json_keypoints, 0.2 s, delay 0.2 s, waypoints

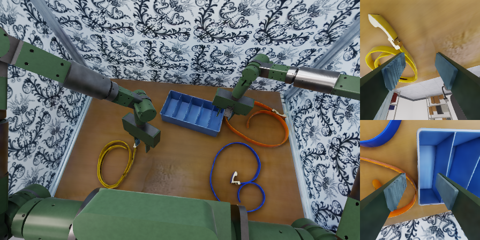R 465 -206 114, -3 8 -100, 24 97 7, 50. L 276 154 109, -28 9 -96, -45 -89 4, 51. Camera 65 -34 829, 44 4 -90, 10 -99 0
{"right": {"points": [468.2, -214.9, 233.6, 456.3, -239.7, 111.6, 472.9, -171.6, 116.4]}, "left": {"points": [309.6, 142.6, 223.7, 260.3, 122.2, 110.6, 292.3, 185.2, 107.4]}}

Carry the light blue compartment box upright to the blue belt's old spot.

{"right": {"points": [469.7, -215.4, 232.7, 457.0, -240.1, 110.9, 474.2, -172.7, 115.3]}, "left": {"points": [443.5, 88.8, 227.3, 410.4, 55.8, 111.4, 436.9, 120.7, 106.6]}}
